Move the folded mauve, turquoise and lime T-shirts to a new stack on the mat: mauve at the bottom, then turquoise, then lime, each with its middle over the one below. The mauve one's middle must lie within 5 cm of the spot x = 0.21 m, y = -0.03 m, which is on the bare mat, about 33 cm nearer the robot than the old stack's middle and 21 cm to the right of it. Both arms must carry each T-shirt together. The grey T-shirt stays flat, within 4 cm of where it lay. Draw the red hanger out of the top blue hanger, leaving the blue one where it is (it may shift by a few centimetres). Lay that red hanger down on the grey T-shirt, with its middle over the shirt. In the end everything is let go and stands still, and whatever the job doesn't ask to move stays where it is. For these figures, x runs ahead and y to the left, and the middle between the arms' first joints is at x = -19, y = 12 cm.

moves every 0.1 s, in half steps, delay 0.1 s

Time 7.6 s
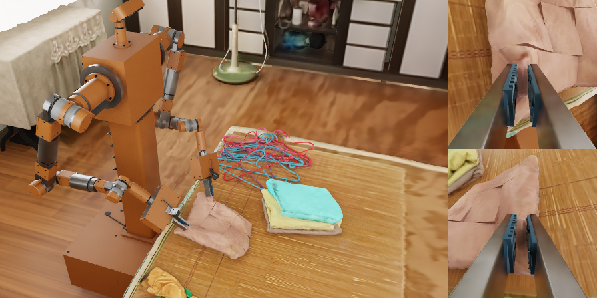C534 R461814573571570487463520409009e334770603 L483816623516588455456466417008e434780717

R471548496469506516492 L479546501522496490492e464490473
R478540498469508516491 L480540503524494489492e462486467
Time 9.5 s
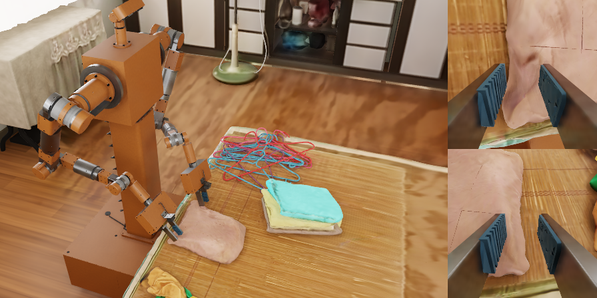C534 R455819572562572468459494409039e335763620 L479821624524593472458484411039e428778711

R532422507500496500500 L529434509496496501500
R553410510502492499500 L547428511495494504500e516488468
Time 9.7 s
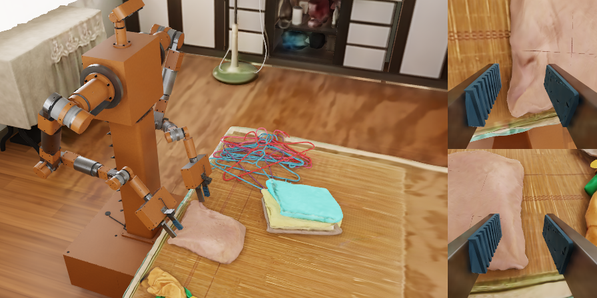C534 R458812573561573469460494409041e339764621 L482814625524593472459483410041e429777708

R576410510503490501500 L565432514493492505500e533488469
R590418512503490503500 L575440517493490505500
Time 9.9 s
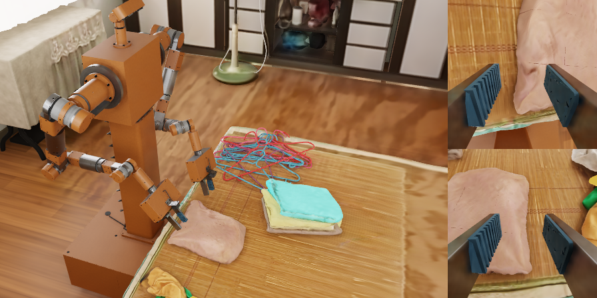C534 R465802574561574472464495407041e349767622 L488806626523593470462480410041e432776705

R618432518504486500500 L588452525491488505500
R630454524507484502500 L599462532492486507500
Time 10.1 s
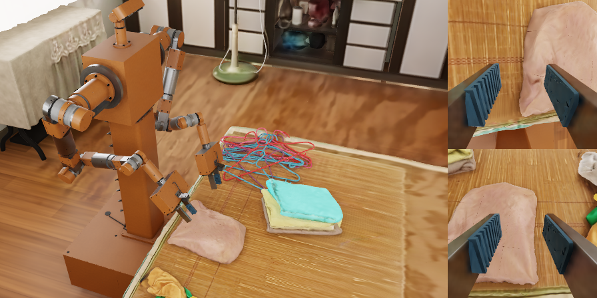C534 R476795577562575477469496405041e365770622 L497801629522592468467477409041e438775703

R641460525507484502500 L604468534492484507500e589494504
R646464527505482502500e658510448 L611470534490484508500e596494512
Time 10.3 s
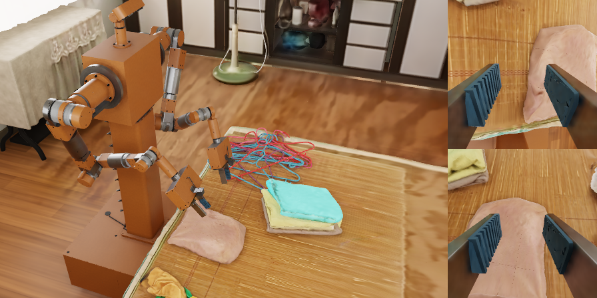C534 R491792579562577483474499403041e382772620 L508798632520592466473472408041e446774702

R646466527505482502500e651502436 L614472539489484506500
R645466523505482502500 L612470538489482506500
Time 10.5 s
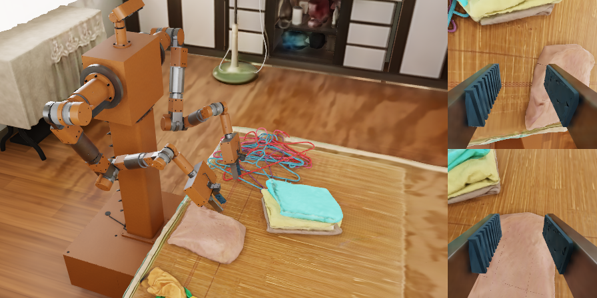C534 R506789583561578489481501402041e398772614 L520795637520591464480468407041e455773703

R644468526506482504500 L612472538490482508500
R644468528506482504500 L611472536490484508500e589476510
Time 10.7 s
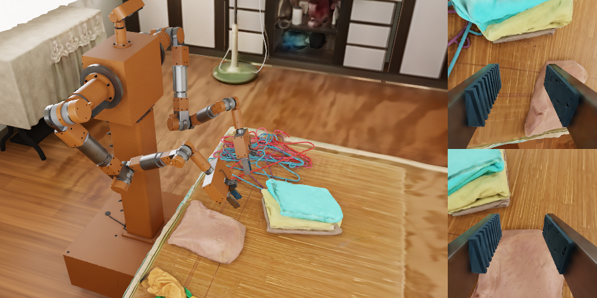C534 R521787585560580495487503401041e413768609 L531793641519591462487464408041e463771703

R637476526506482504500e621454436 L607482537492486507500e585476516
R630486524506484504500e607450433 L608488539494486507500
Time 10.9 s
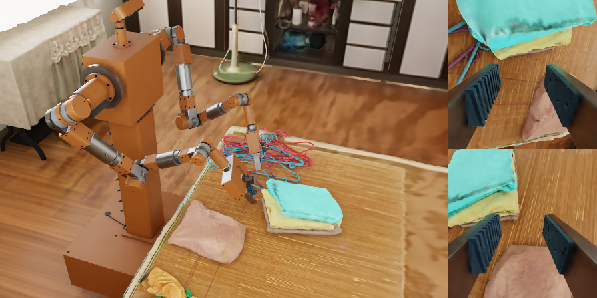C534 R536785590559581502494507400041e426763604 L543791645518590460493461408041e471768704

R612502516503488503500 L598504534493488505500
R595514516503490501500 L588518530495490504500
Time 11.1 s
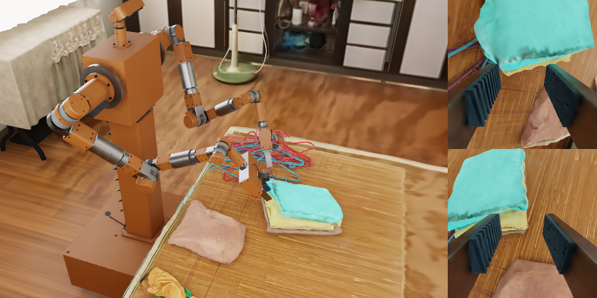C534 R549784591558581505499507400041e436758598 L554791648519589458498458409041e478766706

R565514510500494500500 L561516522499494503500
R538512505501496502500 L538512516
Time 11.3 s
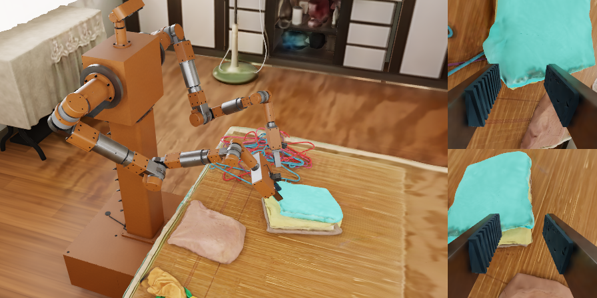C534 R556787593557582508502508400041e441755596 L561794652518589459502458409041e482764708

R517508505 L518506508
R506500500 L505500502
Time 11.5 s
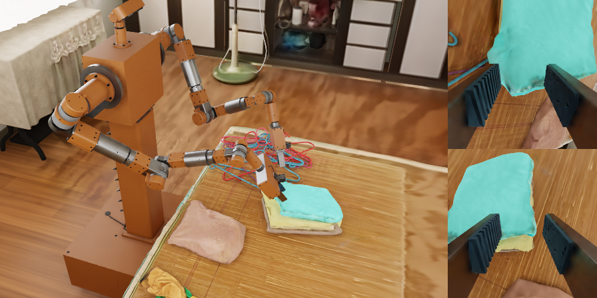C534 R558788593556582508502509400041e442753595 L563794652518589459502458409041e484763708

hold
hold
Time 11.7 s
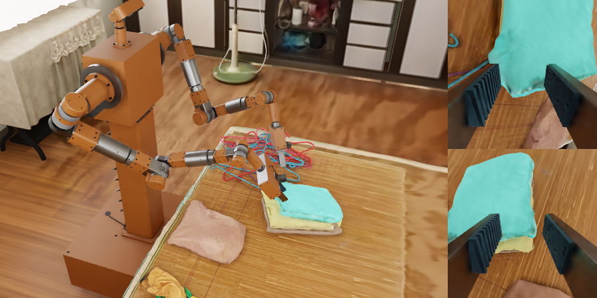C534 R558788593556582508502509400041e443753595 L563794652518589459502458409041e484763708

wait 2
R504508499 L501510497
R508516497 L502520495
R513532495 L504538492
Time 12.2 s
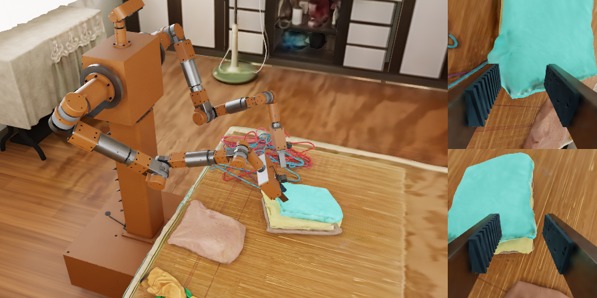C534 R559789593556582508502509400041e443753594 L563796651518589458501457410041e484764709

R519544493499500498500 L504554488
R519548495 L501560487
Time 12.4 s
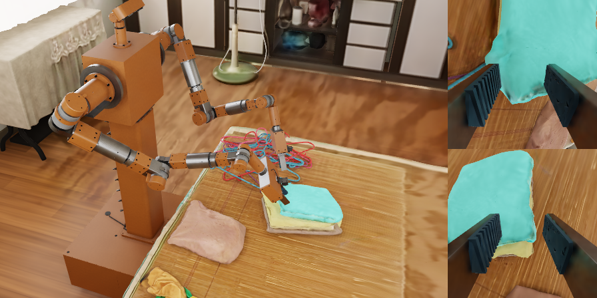C534 R561794592557582508502509400041e443753593 L564801649519589458501457410041e483764709

R520550497 L503560486
R517544500 L504550488
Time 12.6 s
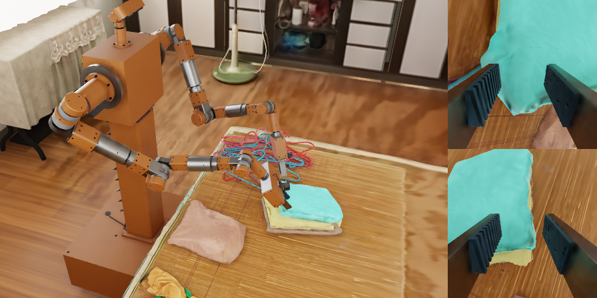C534 R563799592557582508502508400041e444753592 L564807648518589458502457410041e482765709

R515536501 L503540490
R511524500502500499460 L502526495501500497460
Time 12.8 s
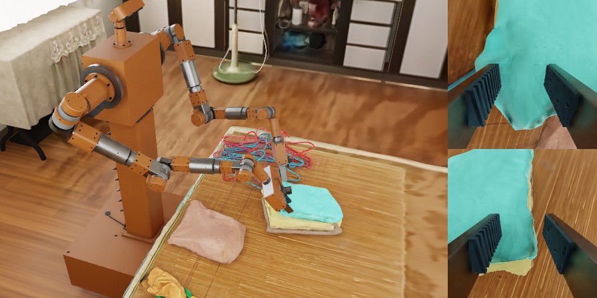C534 R565804593557582509502509400036e445752591 L565812646519589458501457410036e482765709

R504514500502500499460 L499514498502500499460
R502506499500500500468 L499508498500500500469
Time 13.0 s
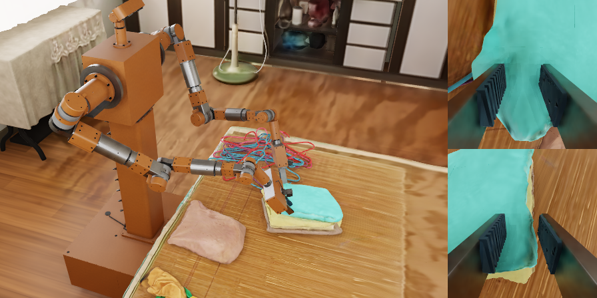C534 R566805592558581509502509400019e445752590 L565813647519589459501458409019e482765710

R500502500500500500481 L499502498500500500480
R500500500500500500492 L497502499500500500491
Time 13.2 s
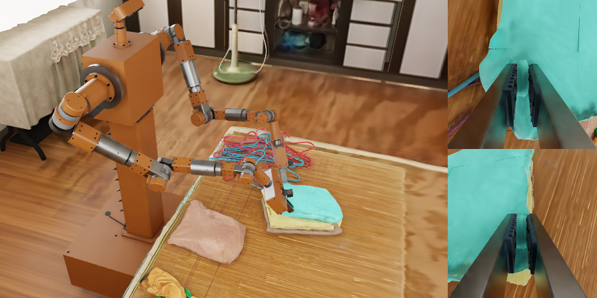C534 R566805593558581509502509400009e445752590 L566814647520589459501458409009e482765710

R500500500500500500492 L500500500498500501492
R502500499500500500492 L500500500498500501492
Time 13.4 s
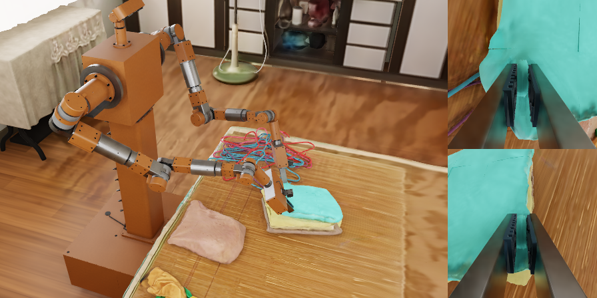C534 R566805593558581509502509400009e445752590 L566814647520589459501458409009e482765710

hold
hold
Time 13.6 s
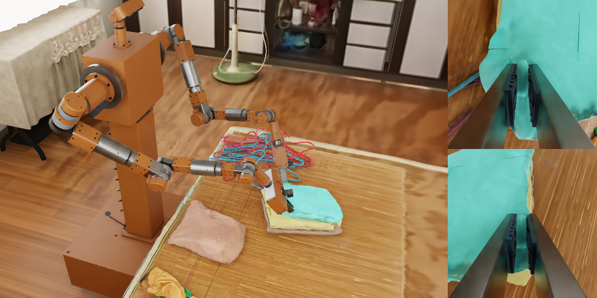C534 R566805592557581509502509400009e445752590 L566814647520589459501458409009e482766710

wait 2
R500494500506500500492 L499490498
R499486503512500498492 L499480496496500500492
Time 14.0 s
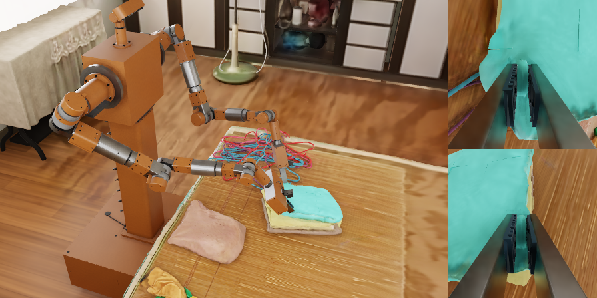C534 R566805593557581510503511401009e445752590 L566813647519589459501458409009e482766710

R497472503522500496492 L500458494490500495492
R498458505532500495492 L497440492487502494492
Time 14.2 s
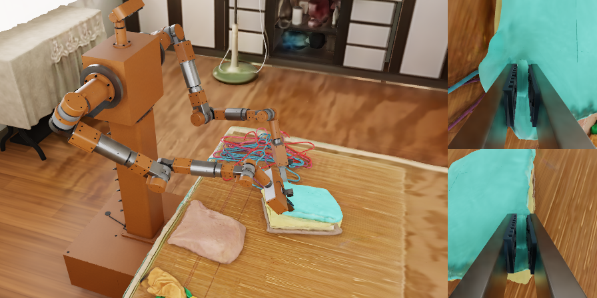C534 R566801593559579517503519402009e445752589 L565810647520587456502455411009e481766710

R480452499533502492492 L483426487490504491492
R462444495534504488492 L471416485493506486492
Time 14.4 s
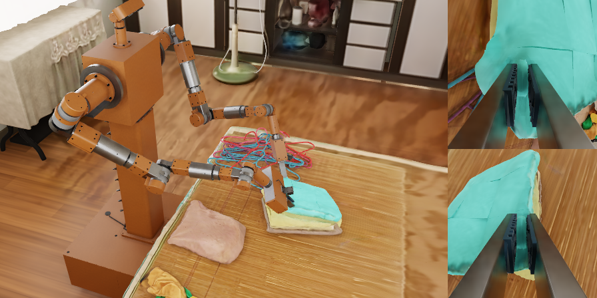C534 R563794593562573529503535406009e442755589 L563799645524584451497451413009e479767709

R431452487527506488492 L447426477495510487492
R410462482517508489492 L432440478500512487492
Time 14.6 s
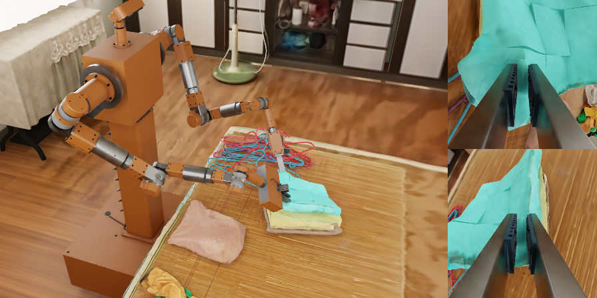C534 R558790592565568533503542409009e437759591 L559793644525583450493450414009e476768708

R389478477510514492492 L415464472500514494492
R375496478504516499492 L405484469499516498492
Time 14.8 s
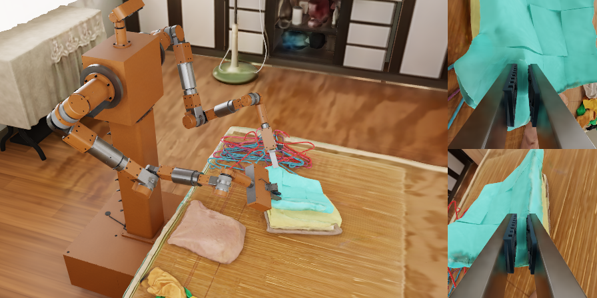C534 R543786588570564532499545411009e425766597 L547788640525582448485450414009e469770706

R368500476503518501492 L400494466499518498492
R367500474500518500492 L400496466500518500492
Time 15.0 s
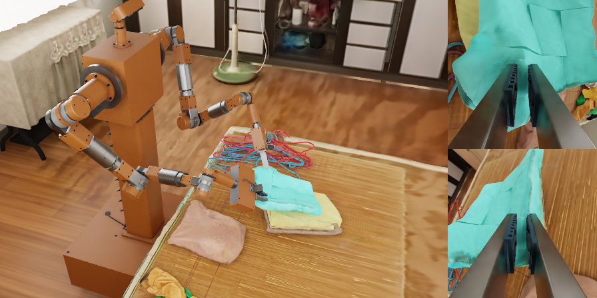C534 R529786586572564527493546411009e414770602 L537787636522582447480451415008e464771705

R368500476500518500492e390534532 L399498469501518502492
R368500476501518502492e388528526 L398496467500518500492
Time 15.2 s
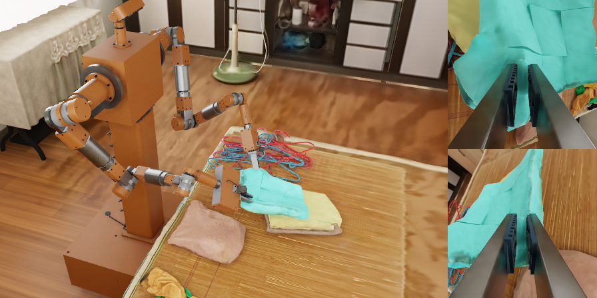C534 R518785584573564524488546412009e406773605 L529787634519582446475451417008e459772704

R367502474501518502492 L398498465498518501492e460516513
R370504476500518500492 L401500468498518501492e466516517
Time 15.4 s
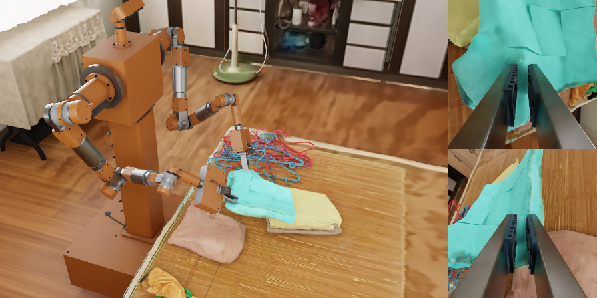C534 R504785581574564519483546413009e394775608 L517786629515581444470450419008e455774705

R374520476499516503492 L404514471501516497492
R382532475497514503492 L408526470504514499492
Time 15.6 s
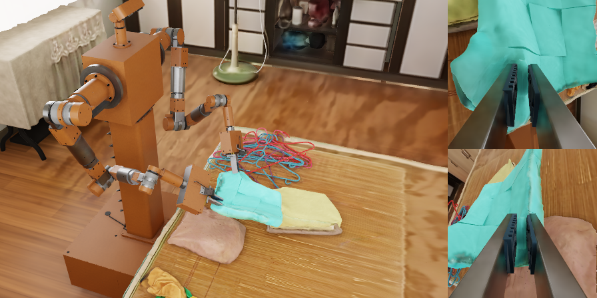C534 R488786578576564513476545414009e378775613 L505788626512582444464451421008e449775706

R390552474495510504492 L413546472506510500492
R397564476493510505492 L416562474506508498492e452518532
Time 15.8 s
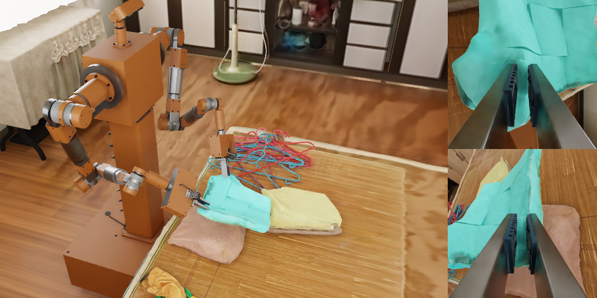C534 R477792575576565508473543414009e365773616 L496793622510583445461453421008e443777708

R406570481490508508492 L422566480508506497492e462516535
R415568482489508506492e391470510 L428566484509506497492
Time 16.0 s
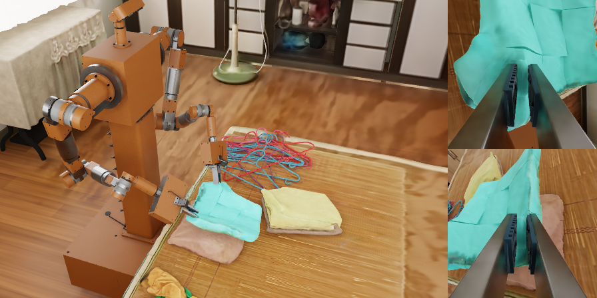C534 R469797573575566504469540414009e356771617 L490799621510584447459455421008e440778711

R436562487486506509492e419470513 L449556493513502495492
R454556491481504511492 L463550499517500494492
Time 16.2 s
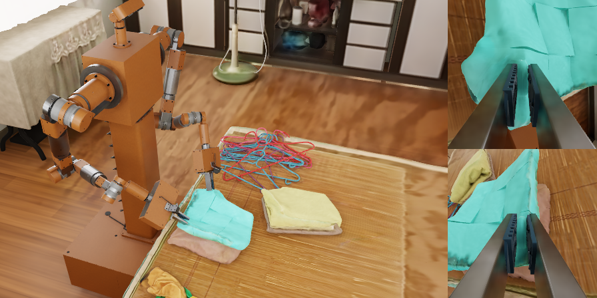C534 R461805570572569497466532411009e346767620 L483806620512587452458461418008e436779712

R470544494480504509492 L475544501517500494492
R475540496480504509492 L481540505517498494492
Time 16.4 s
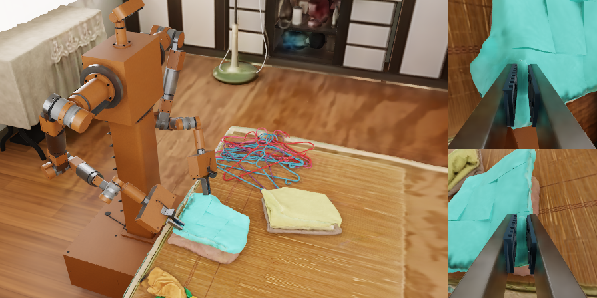C534 R458809570570571492464525410009e344765622 L481810619514589456457466417008e434778712

R485530499486502507492 L487528505511498496492
R490520502491502505492 L492516501508500497492
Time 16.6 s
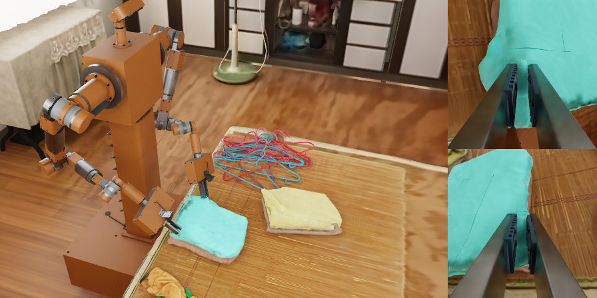C534 R457812570568572487463519409009e342763625 L480813620516591461457470415008e433778711

R496508501 L496508501
Le488498496
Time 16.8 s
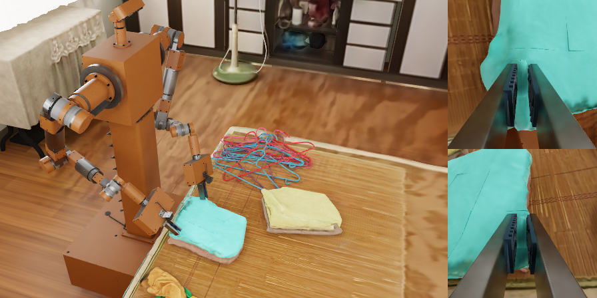C534 R457813570567572485463516409009e342762626 L479814620516591462457472414008e433778711

Le488498496
hold
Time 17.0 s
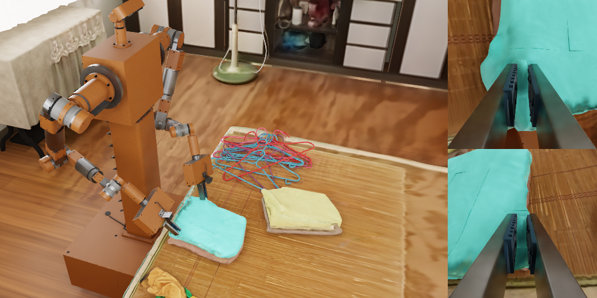C534 R457813570567572485463516409009e342762626 L479814620516591462457472414008e432778711

hold
hold
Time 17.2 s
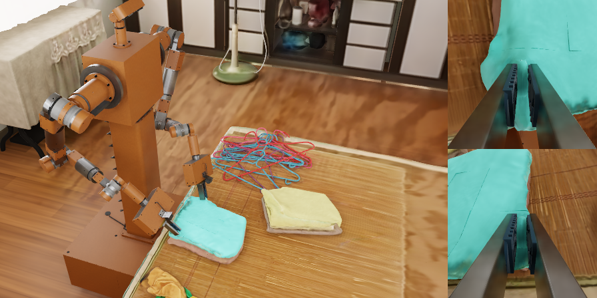C534 R457813570567572485463516409009e342762626 L479814620516591462457472414008e432778710

R500500500502500499509 L502500499500500500514
hold
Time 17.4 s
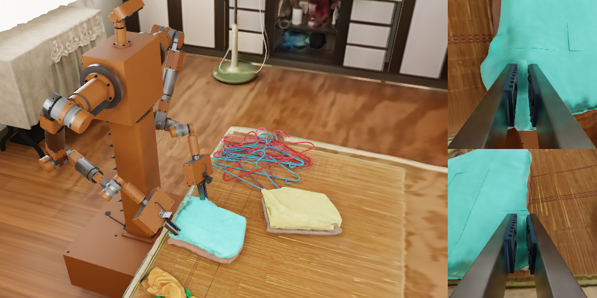C534 R456813570567572486462517409009e342762626 L479814620516591462457472414013e432778710

L500500500500500500496
L500500500500500500487
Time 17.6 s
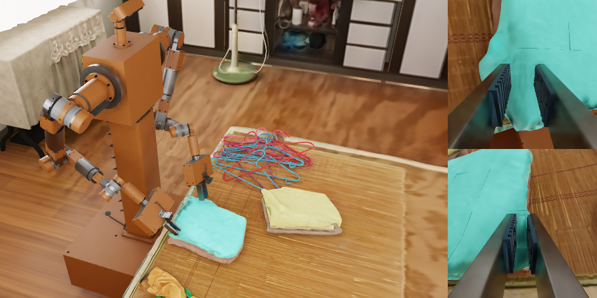C534 R456813570568572486462518409009e342762626 L479814620516591462457472414015e432778710

L500500500500500500494
hold
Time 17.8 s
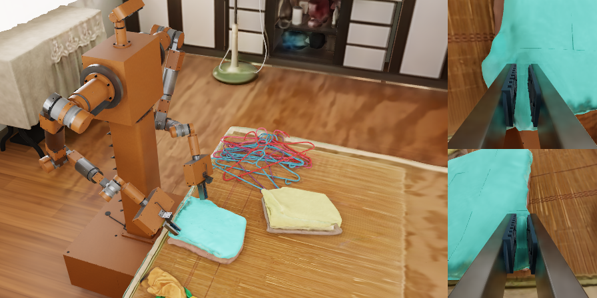C534 R456813570567572486462517409009e342762626 L479814620516591463457473414009e432778710

hold
hold
R498492501500500500527 L498490501500500500528
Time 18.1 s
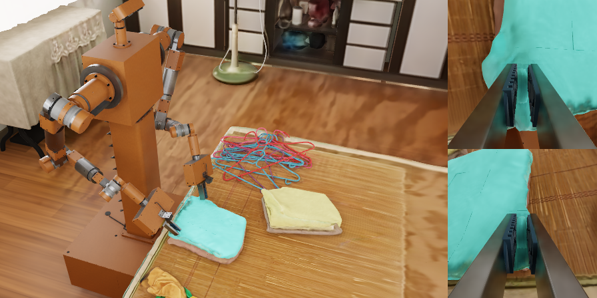C534 R456813570568572486462517409009e342762626 L479814620516591463457473414009e432778710

R496484500500500500527 L499480503500500500528
R505464502498498501523 L510462505500498500524
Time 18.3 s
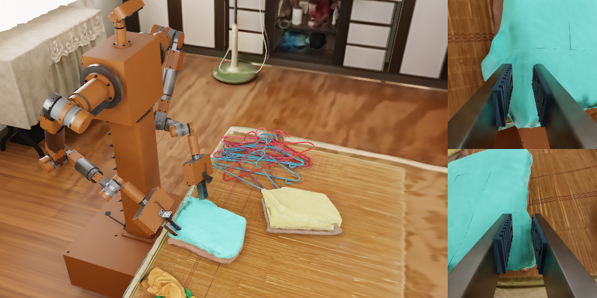C534 R456811570568572486462517409030e342762626 L479812620516591463457472414030e432777710

R515450505498498501511 L521448509500496500511
R555444510500494500500 L549444516500492500500
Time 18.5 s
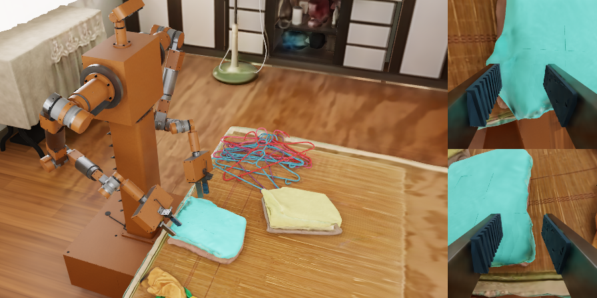C534 R457806570567573486463516409041e346763627 L480807622516592463458472413041e433777708

R587444515499488503500 L572450522501490502500
R618450520499486503500 L593460527501486504500
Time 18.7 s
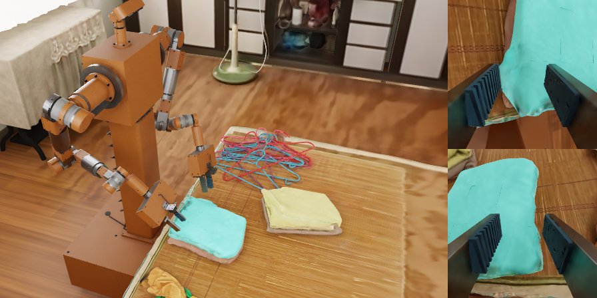C534 R465802572566574489467515407041e357766627 L488802624517592465462473412041e437775705

R637462524498484501500e640544453 L601472531501482504500
R649470528498482501500e637538439 L604482534501480504500e580490496
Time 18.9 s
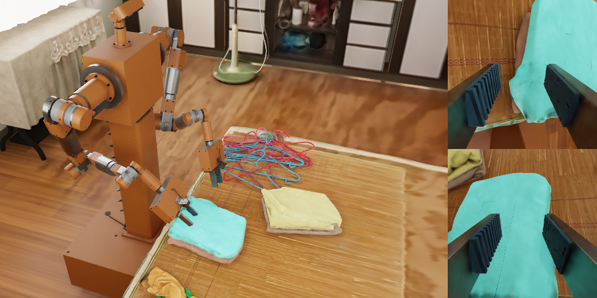C534 R479798575565575493472515405041e371770623 L499799628518592466469473409041e444774702

R647480529497480503500 L605488536502480506500e585490505
R650480530497480503500 L609490541503480503500
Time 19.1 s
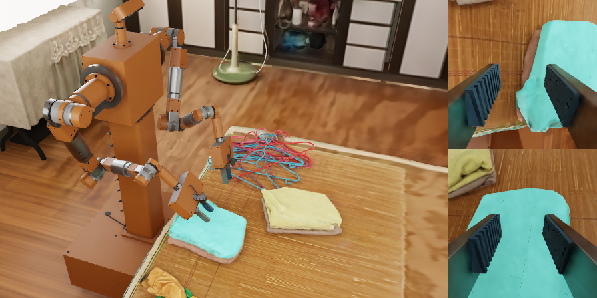C534 R494797578564577496479513403041e386773617 L510798632517593468476472407041e452773702

R650480532498480505500 L606490540501480504500
R646484532498480505500e630486435 L604492539502480506500
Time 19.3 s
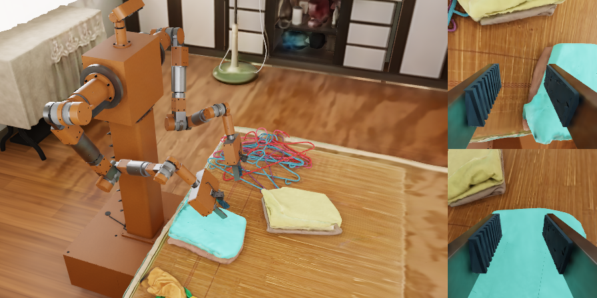C534 R510796581562579500485512402041e400772612 L521797636518594470483473405041e459771701

R647484533500480504500e623478429 L606490538504480505500
R639490525498482505500 L606496538503482503500e581474513
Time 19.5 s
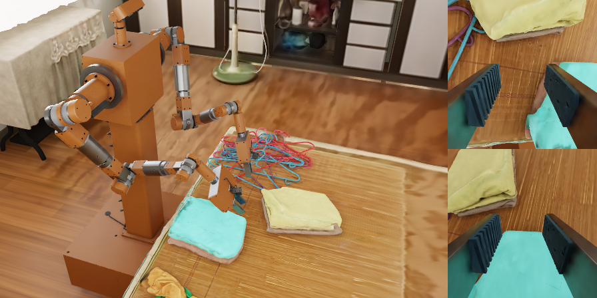C534 R525795586560580505493512401041e414769606 L532796640518594473491474404041e467768701

R631496526497484503500 L603500537501482504500e577476518
R615508524499486503500 L598512541501486504500
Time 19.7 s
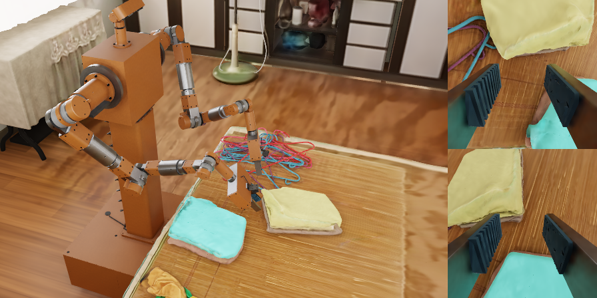C534 R540795589558581508499511401041e426765601 L543797644518595475498475403041e475766703

R597522522500490504500 L590522535501490502500
R568518511499494503500 L565520527503492501500
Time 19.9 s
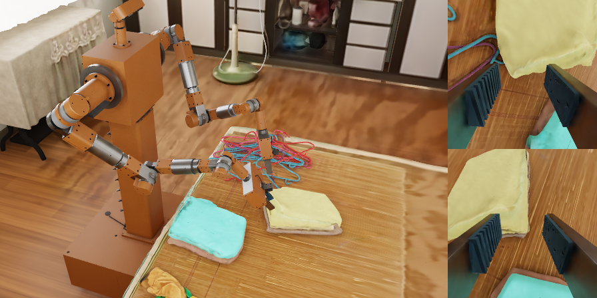C534 R552798591557582510503510401041e435759597 L554800648518595476503475403041e482763705

R541510508e531482474 L540512517
R518506504 L517506506
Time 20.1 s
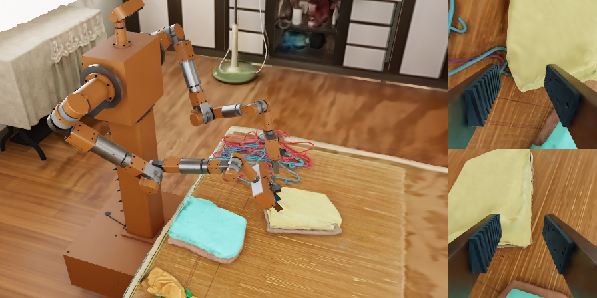C534 R555799592557582511504511401041e437758595 L557800649518595476504475403041e484763706

hold
hold
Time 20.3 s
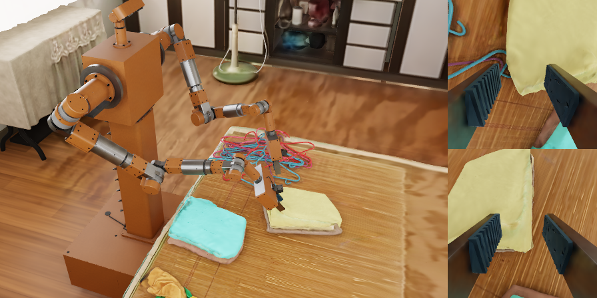C534 R556799592557582511504510401041e438757594 L557801649518595476504475403041e484762706

hold
R504508499 L503510501
R506516500 L504520499
